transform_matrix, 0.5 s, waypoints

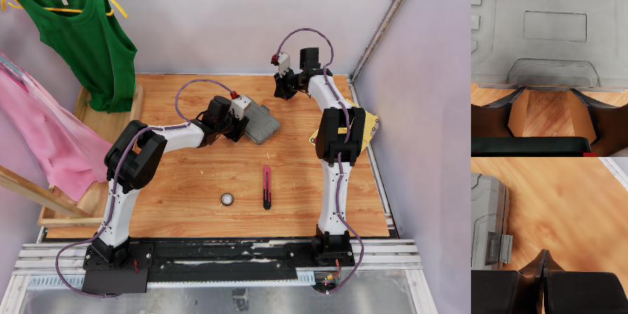R 584 -210 74, 50 56 -66, 75 -67 1, 0. L 453 -60 29, 58 -58 -57, -70 -71 1, 50. Camera -101 -30 844, 47 -2 -88, -1 -100 2
right matrix: 0.435 0.746 0.504 0.584 0.493 -0.666 0.560 -0.210 0.753 0.006 -0.657 0.074; gripper: 0.000
left matrix: 0.412 -0.705 0.578 0.453 -0.394 -0.709 -0.584 -0.060 0.821 0.013 -0.570 0.029; gripper: 0.050

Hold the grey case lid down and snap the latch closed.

right matrix: 0.459 0.730 0.506 0.592 0.480 -0.683 0.551 -0.215 0.748 -0.010 -0.664 0.065
left matrix: 0.386 -0.725 0.571 0.466 -0.404 -0.689 -0.602 -0.080 0.830 0.002 -0.558 0.039
